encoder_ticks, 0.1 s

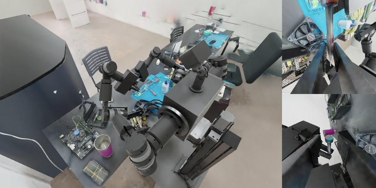R joints 158 -100 64 51 90 -83 -142, 428 9 213, -21 93 -29, -7 -31 -95, 31. L joints -150 -103 124 -75 -72 108 -54, 366 37 211, -33 -58 -75, -16 -75 65, 11. Camera -127 517 905, 47 -49 -73, -72 -69 0
3844,912,2782,2632,3070,1099,429,31,339,874,3456,1190,1234,3276,1433,11

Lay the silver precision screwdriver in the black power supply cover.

3853,940,2795,2638,3083,1070,432,30,339,874,3456,1190,1234,3276,1433,0
